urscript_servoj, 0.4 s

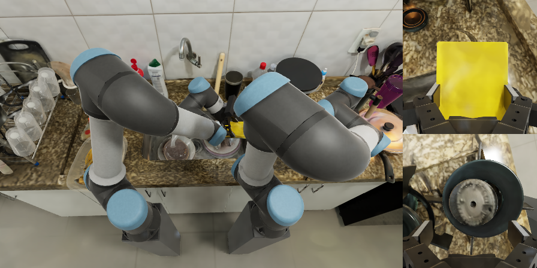R joints -237 -97 132 -124 -96 51, 292 -493 168, -10 -3 -99, -95 31 9, 85. L joints -226 -68 123 -165 -122 56, 380 -143 126, -19 -57 -80, -95 31 0, 65. Camera -177 18 998, 52 -1 -85, -2 -100 0
servoj([-4.1301, -1.6867, 2.3025, -2.1569, -1.6681, 0.8976]) # right
rq_move(0) # right
servoj([-3.9519, -1.1850, 2.1507, -2.8783, -2.1250, 0.9740]) # left
rq_move(59) # left

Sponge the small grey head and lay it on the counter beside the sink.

servoj([-4.1372, -1.6054, 2.3108, -2.2211, -1.7207, 0.8836]) # right
servoj([-3.9515, -1.1871, 2.1509, -2.8768, -2.1240, 0.9756]) # left
rq_move(178) # left
